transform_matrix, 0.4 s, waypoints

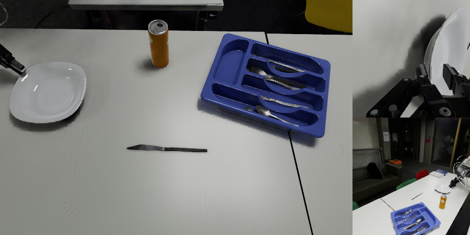R 493 -362 50, 33 70 -63, 28 56 78, 30. Camera 927 94 596, -45 1 -89, 0 100 1
matrix: -0.902 0.276 0.332 0.493 0.431 0.565 0.703 -0.362 0.007 0.778 -0.629 0.050; gripper: 0.030

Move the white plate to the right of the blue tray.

matrix: -0.906 0.259 0.334 0.504 0.423 0.549 0.721 -0.351 0.003 0.795 -0.607 0.035; gripper: 0.027
